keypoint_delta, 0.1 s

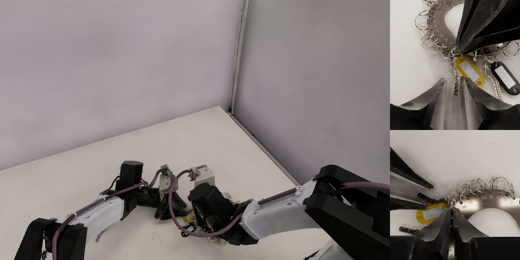R 14 680 413, -32 57 76, 92 0 39, 6. L -33 696 421, 95 30 5, 6 -2 -100, 21. Camera 714, 0 66 75, 100 0 0

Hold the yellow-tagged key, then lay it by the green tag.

R500500500506500503495500498 L500500495498507513497507499
